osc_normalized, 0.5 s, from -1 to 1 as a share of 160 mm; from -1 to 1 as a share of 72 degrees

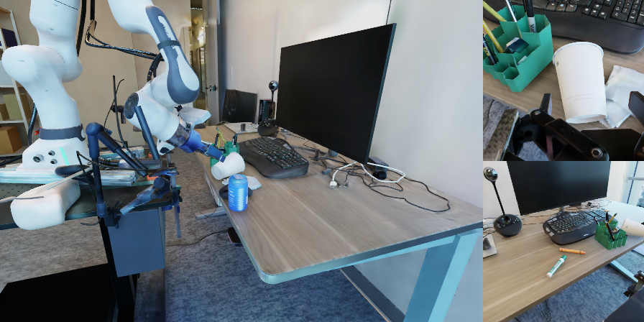R 510 -148 91, 71 37 -59, 47 -88 0, 88. Camera 364 -967 372, 27 90 -34, 96 -28 1

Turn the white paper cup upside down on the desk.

[-0.001, 0.003, -0.004, 0.000, 0.000, 0.000, -0.99]
